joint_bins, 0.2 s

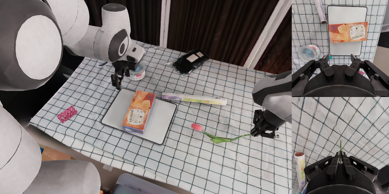R joints -1 22 -2 -127 15 142 -6, 521 -257 55, -10 15 -98, -81 -58 0, 5. L joints 27 3 -19 -138 2 140 49, 483 317 154, -1 0 -100, -100 -4 1, 76. Camera -3 0 795, 55 24 -80, 40 -92 -1

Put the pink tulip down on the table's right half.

128 128 128 129 129 127 127 0 133 124 134 120 126 131 117 229
